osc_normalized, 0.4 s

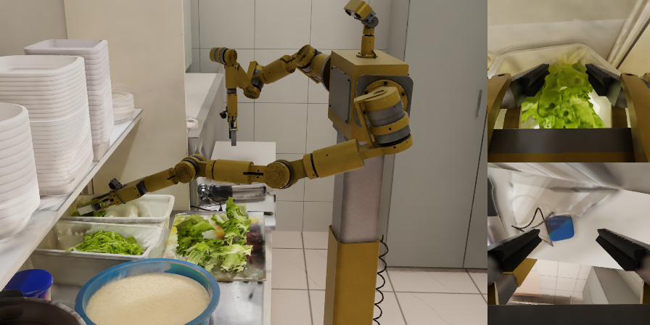R 364 -462 89, -1 1 -100, 0 -100 -1, 91. L 878 177 104, 83 -38 -42, -42 -91 0, 64. Camera 556 1836 842, -10 -93 -34, -99 10 0

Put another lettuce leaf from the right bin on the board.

[0.000, 0.000, 0.000, 0.000, 0.000, 0.000, -1.00, -0.005, -0.034, -0.119, 0.000, 0.000, 0.000, -0.39]
